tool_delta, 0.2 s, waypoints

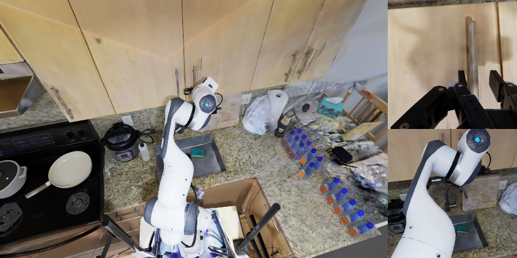R 9 715 870, -12 48 87, -99 0 -14, 34. Camera 1596, 0 77 63, 100 0 0

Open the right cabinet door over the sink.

R494500532500498500486
